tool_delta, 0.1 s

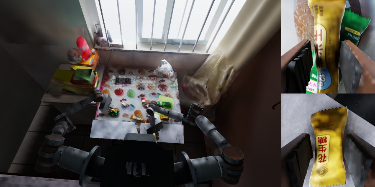R 138 1228 357, 20 91 -36, -87 0 -49, 34. L -262 1214 588, 25 97 -5, -19 0 -98, 26. Camera 1249, 1 85 53, 100 -1 0

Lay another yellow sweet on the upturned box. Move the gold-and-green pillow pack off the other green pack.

R500500500500500500494 L500500500500500500495
